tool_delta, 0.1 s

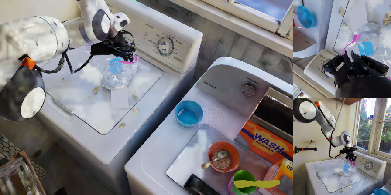R -80 806 728, 37 93 1, -90 35 26, 22. Camera 934, 0 84 54, 100 0 0

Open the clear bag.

R473521489497496500501
